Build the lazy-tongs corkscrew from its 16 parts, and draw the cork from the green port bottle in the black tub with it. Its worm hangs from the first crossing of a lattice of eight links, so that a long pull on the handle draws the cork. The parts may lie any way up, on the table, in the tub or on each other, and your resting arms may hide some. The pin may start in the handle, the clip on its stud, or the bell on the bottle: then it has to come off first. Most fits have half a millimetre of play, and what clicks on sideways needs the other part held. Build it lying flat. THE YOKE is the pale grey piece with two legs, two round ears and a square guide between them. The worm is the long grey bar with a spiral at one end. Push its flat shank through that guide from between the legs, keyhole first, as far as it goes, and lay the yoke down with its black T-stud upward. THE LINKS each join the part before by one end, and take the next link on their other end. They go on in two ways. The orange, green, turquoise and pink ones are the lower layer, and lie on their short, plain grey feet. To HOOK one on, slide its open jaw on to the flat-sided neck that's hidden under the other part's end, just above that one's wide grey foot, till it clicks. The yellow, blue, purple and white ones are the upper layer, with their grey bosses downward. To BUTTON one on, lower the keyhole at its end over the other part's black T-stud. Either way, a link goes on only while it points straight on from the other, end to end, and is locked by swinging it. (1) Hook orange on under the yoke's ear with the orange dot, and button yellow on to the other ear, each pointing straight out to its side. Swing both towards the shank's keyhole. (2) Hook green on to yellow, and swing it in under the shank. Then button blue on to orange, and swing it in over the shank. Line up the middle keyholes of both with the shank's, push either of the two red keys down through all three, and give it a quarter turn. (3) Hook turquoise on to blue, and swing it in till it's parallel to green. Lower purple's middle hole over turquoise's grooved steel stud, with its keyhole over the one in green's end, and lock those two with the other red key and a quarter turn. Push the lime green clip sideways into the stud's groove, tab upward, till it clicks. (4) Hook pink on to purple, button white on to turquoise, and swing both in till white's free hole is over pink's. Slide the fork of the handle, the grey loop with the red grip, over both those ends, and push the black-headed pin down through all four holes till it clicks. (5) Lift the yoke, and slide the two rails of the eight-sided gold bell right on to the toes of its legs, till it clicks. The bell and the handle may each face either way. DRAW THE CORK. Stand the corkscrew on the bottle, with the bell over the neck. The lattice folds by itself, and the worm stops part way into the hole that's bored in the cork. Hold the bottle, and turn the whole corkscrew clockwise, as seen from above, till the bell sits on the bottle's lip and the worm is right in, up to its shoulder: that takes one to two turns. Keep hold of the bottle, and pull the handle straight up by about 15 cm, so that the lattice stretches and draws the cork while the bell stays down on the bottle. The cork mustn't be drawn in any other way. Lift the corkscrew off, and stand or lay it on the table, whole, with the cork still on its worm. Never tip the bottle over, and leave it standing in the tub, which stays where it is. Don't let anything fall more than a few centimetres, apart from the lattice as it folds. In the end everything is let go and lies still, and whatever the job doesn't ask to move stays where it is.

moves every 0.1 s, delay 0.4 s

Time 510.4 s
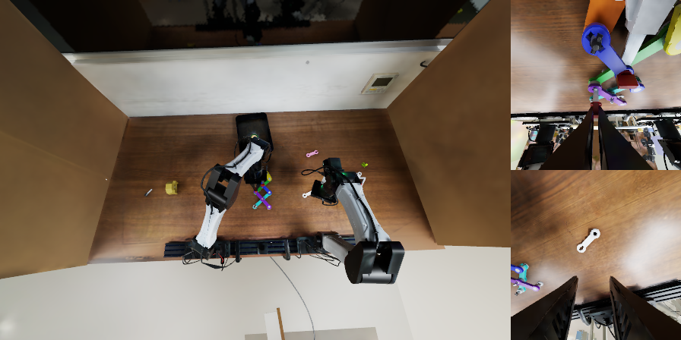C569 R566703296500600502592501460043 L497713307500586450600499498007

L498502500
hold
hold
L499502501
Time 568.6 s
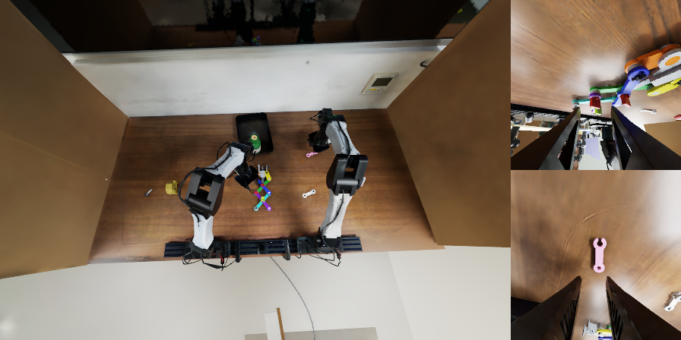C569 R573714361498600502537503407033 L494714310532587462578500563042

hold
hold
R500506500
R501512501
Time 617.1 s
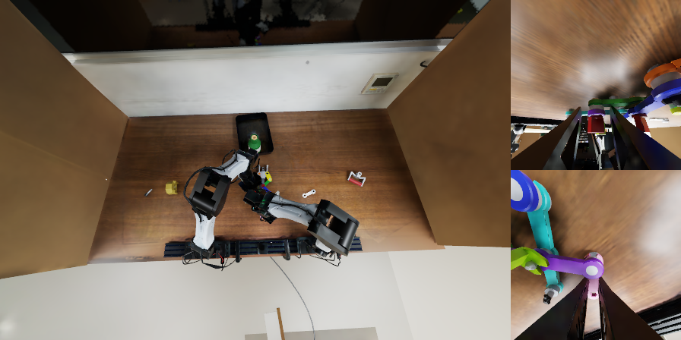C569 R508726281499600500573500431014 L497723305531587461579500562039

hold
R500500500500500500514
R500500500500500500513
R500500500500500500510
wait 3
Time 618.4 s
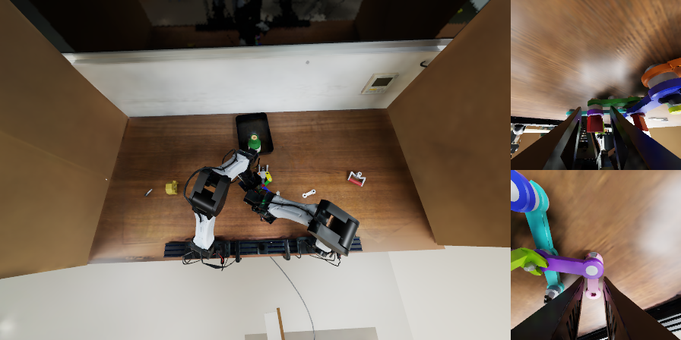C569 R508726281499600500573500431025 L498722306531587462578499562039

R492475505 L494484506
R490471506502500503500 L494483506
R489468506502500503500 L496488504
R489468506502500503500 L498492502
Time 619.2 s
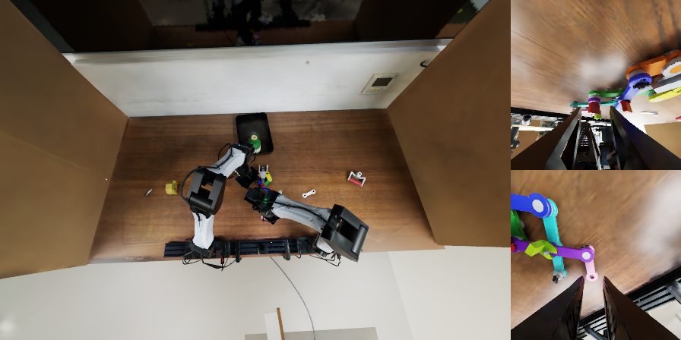C569 R510716279502600499573498431025 L495716310532586461578499563039

R528495526509515491500 L499495499
R531495525509515490500 L499496500
R536497524509516489500 L499497500
R533498521508515490500
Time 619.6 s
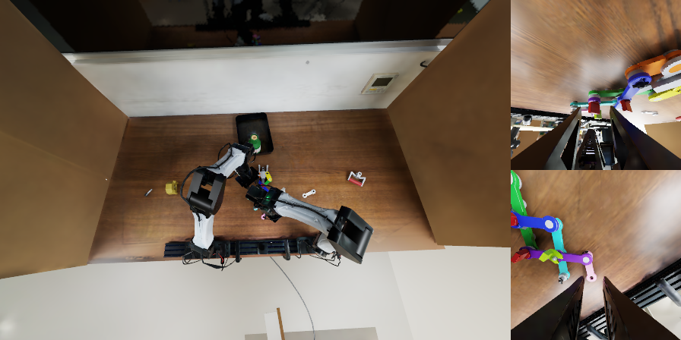C569 R514713282507600502569497428025 L495716310532586461578499563039

R535498521508515488500
R539498522508516487500
R535499520507515489500
R537500520507515487516
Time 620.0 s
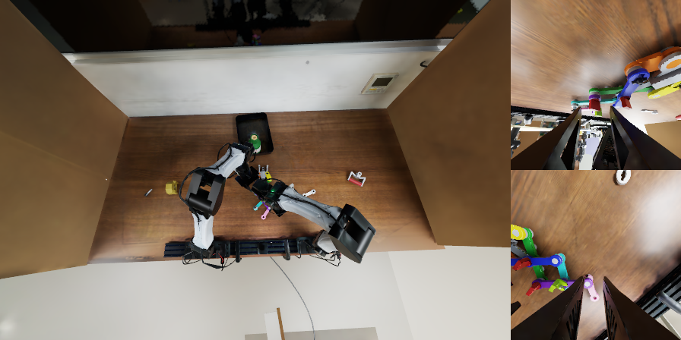C569 R524712290517598508558497418025 L494715310532587462578499563039

R540501519507516486516
R536502517506515487508
R535506515505513487500
R532509513504511488500
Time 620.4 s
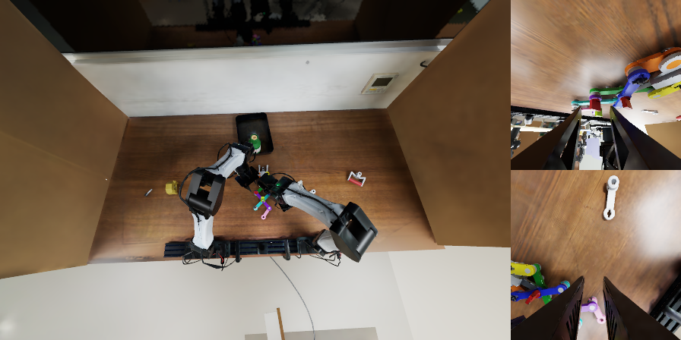C569 R533711296527595513546499411030 L494715310532587462578499563039

R530510512503510489500
R526509510503509491500
R518507508502507493500
R514509505501505495500
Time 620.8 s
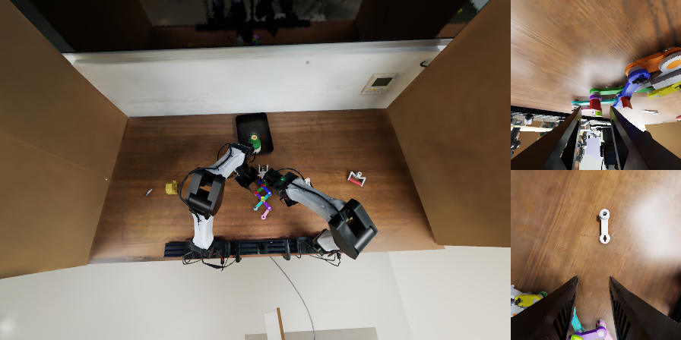C569 R543711301538591514534501406041 L494715310532587462578499563039

R512511504501504496500
R512512503500503497500
R512513502499502496500
R511512502499502496500
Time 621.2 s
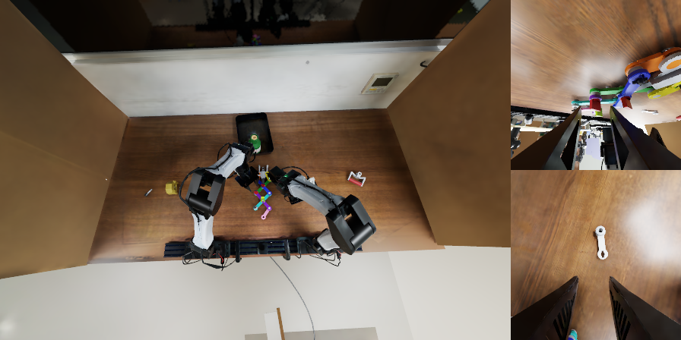C569 R549712303545588514528501404041 L494715310532587462578499563039

R511512502498501496500
R510511502498501496500
R508509501498501497500
R507507500498501497500
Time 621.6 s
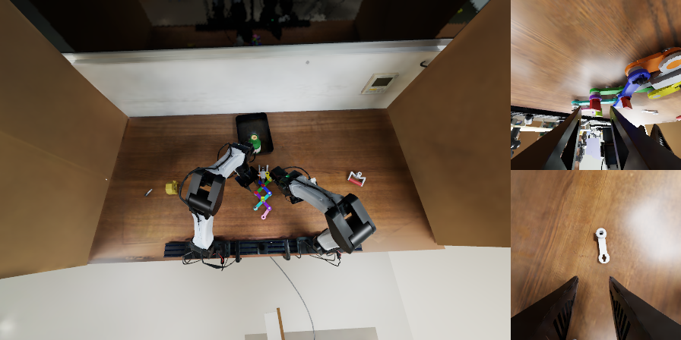C569 R551714304545588515525503403041 L494715310532587462578499563039

R506505500498500497500
R506505501498500497500
R506505501498501497500
R506505501498501497500
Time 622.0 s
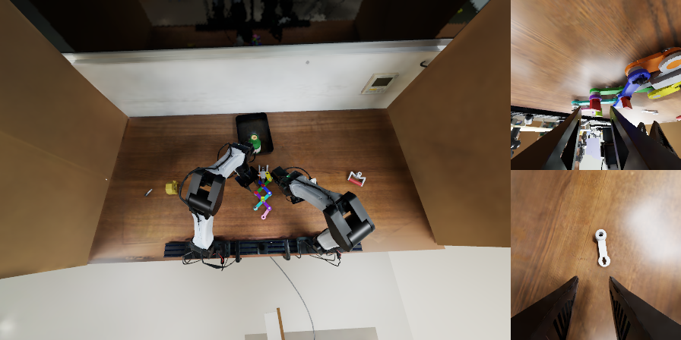C569 R552716305546588514525503403041 L494715310532587462578499563039

R504504501
R502501501
hold
hold
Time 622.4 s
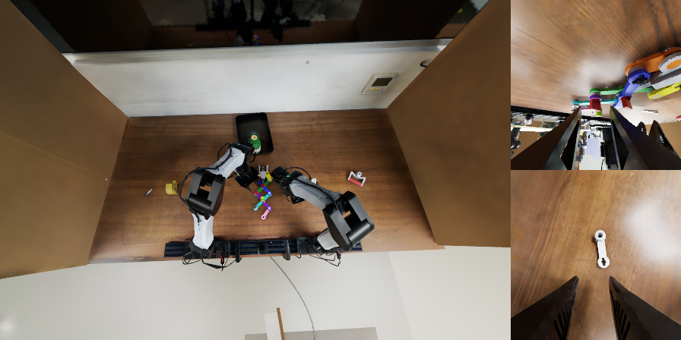C569 R553717305547587513525502403041 L494715310532587462578499563039

hold
hold
hold
hold
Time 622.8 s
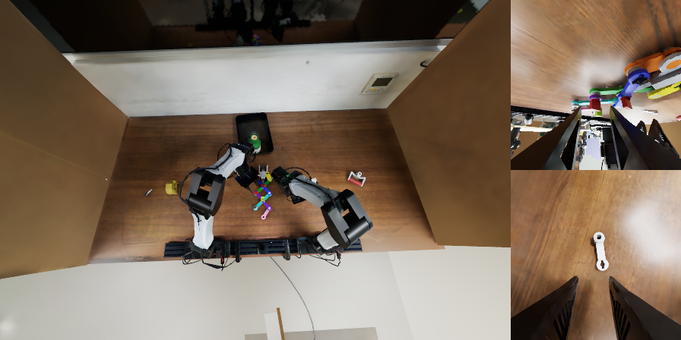C569 R554718305548587512524500403041 L494715310532587462578499563039

R500501498501496500500
R501504494501491500500
R504506487500487499500
R507504483500484499500
R506505490501487499500
R506506496500492499500
R506508499500495499500
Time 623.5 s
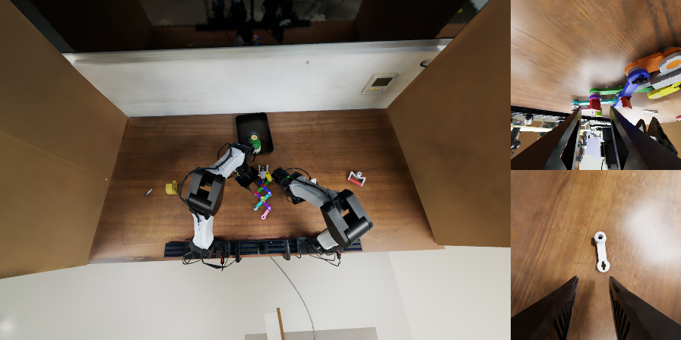C569 R554719304548587514528501404041 L494715310532587462578499563039

R506508499
R508508498
R507508498
R507509497
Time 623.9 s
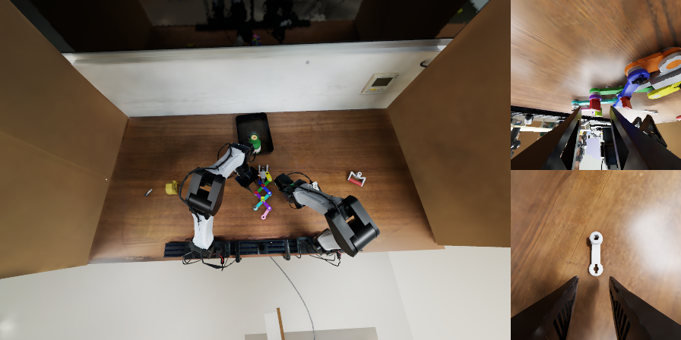C569 R556722302546586521538502407041 L494715310532587462578499563039

R507509496
R506508496
R505505496
R503504496
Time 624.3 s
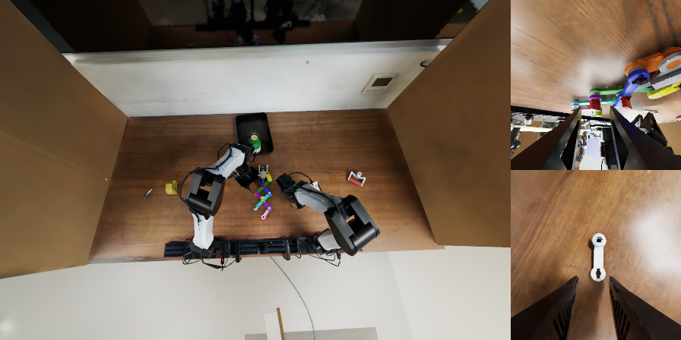C569 R557724303545586522539503408041 L494715310532587462578499563039

R503503496
R503502496
R503502496
R502502496
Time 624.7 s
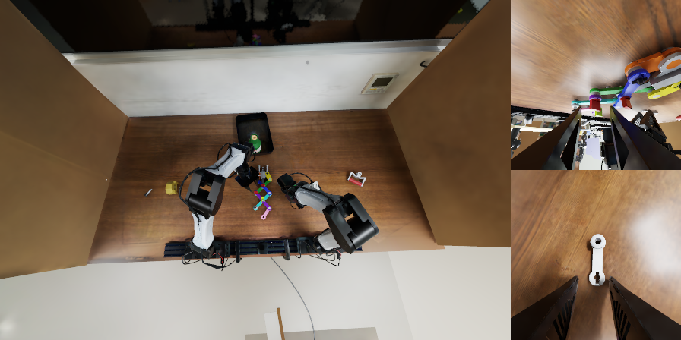C569 R558726303545586522540502408041 L494715310532587462578499563039

R502501497
hold
hold
hold
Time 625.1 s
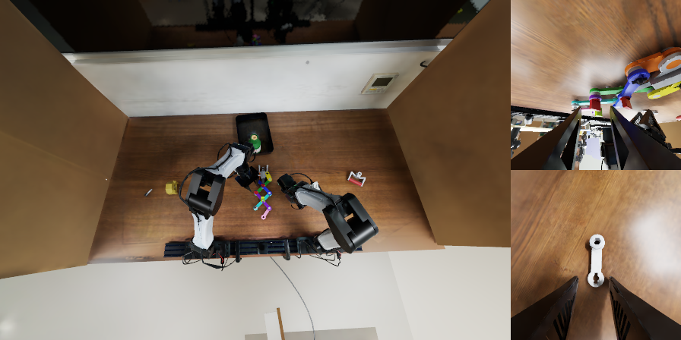C569 R558726303546586522540502408041 L494715310532587462578499563039

R499500500500500500460
R499500500500500500460
R499500499499500501480
R499500499499500501480
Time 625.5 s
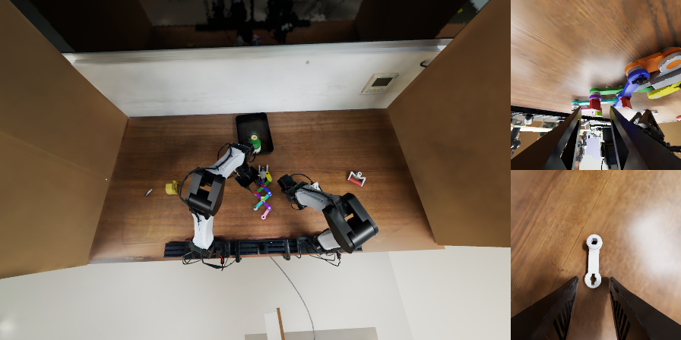C569 R559726302546586521540501408041 L494715310532587462578499563039

R499500499499500501480
hold
R499493500 L500499498504502499500
R498485500 L501497496508505497500
R498470501 L499495492513508495500
R495458507504501503490 L495497488514510495500
R492454512506501504490 L494499485515512495500
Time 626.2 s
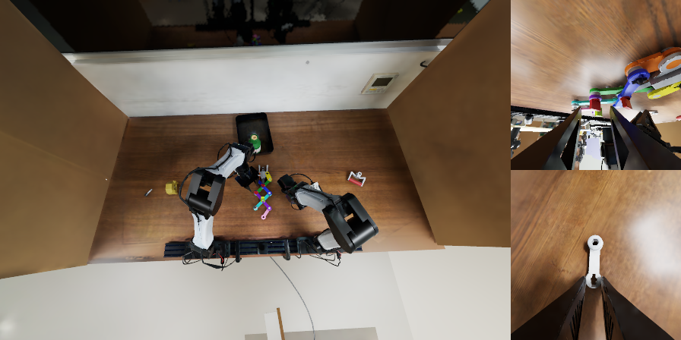C569 R559726302547586521540501408021 L494715310532587462578499562039

R492457513506500503490 L494501484516513495500
R488469510503501508490 L495501484516514495500
R483479508500502512490 L495501484517514496500
R476483504497503518490 L495501485517514496500
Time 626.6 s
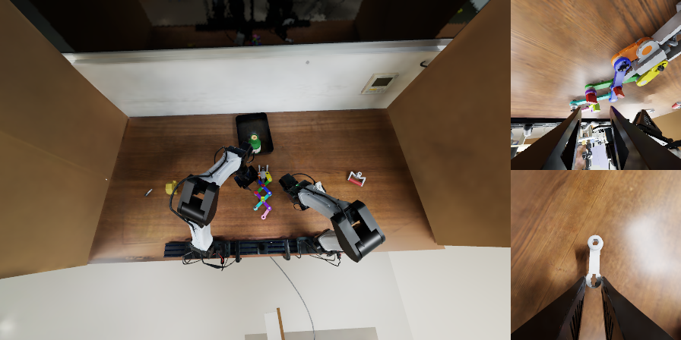C569 R561718299548586518540496409021 L495711310537590475581483556039

R472484502495503522490 L494502484517514496500
R468483501494503526490 L493502485517513496500
R466482501493503527490 L493503485516513496500
R464482500492503528490 L493503486516513496500
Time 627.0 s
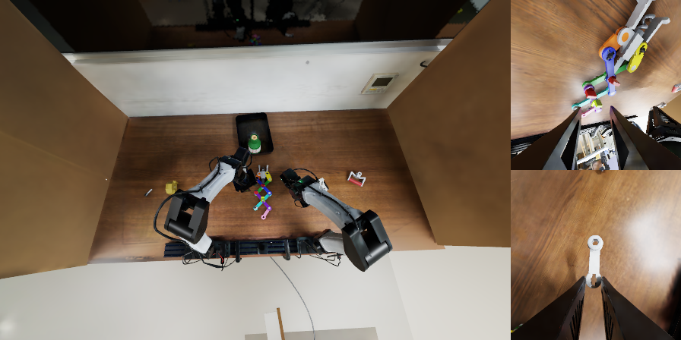C569 R558710300543589517539498408021 L494707308542590490584464540039

R464482499492503529490 L494503486517513495500
R463482499492503529490 L495503485517514495500
R463481498492503529490 L496503484516514495500
R462479498493503529490 L496503485516514494500
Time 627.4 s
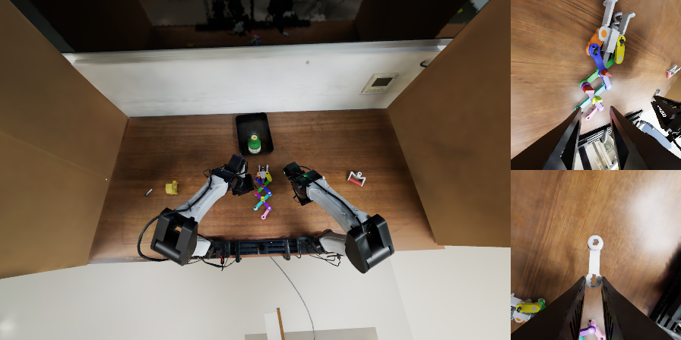C569 R552707300524597507534498406021 L493704306549587505585451520039

R463479498492503529490 L496503485516514494500
R463478498492502529490 L496503485516514494500
R463478499492502529490 L497502485516514494500
R462478498491502529490 L497503484516514494490
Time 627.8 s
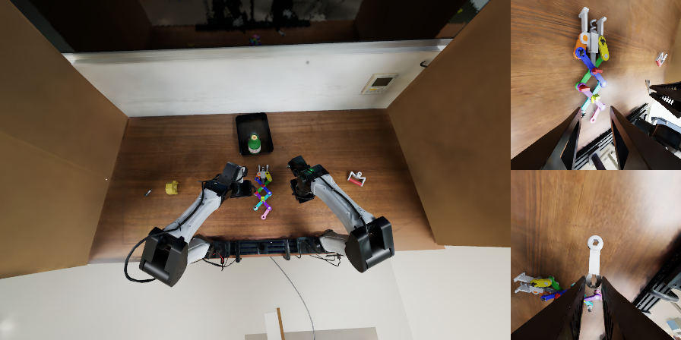C569 R544703298499600497530497405021 L493701303557580518582443496039

R463478498491503529490 L497503484516515494490
R463478498491503529490 L498503484516515494495
R463477499491503529490 L498503484516515494500
R463476499490503530490 L499503483516515494500
